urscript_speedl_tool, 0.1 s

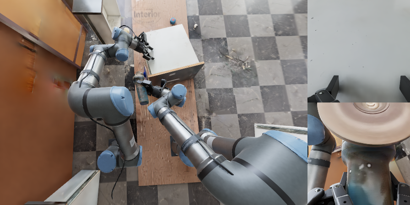R -86 659 200, -90 16 41, 1 94 -34, 57. L 15 755 486, 77 64 -1, 10 -13 -99, 87. Camera 975, 2 99 12, 100 -2 0

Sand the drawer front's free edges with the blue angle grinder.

speedl(in_tool([0.007, -0.034, -0.040, 0.56, -0.15, 0.44]), a=5) # right
rq_move(208) # right
speedl(in_tool([0.004, 0.001, 0.004, 0.00, 0.00, 0.00]), a=5) # left
rq_move(1) # left
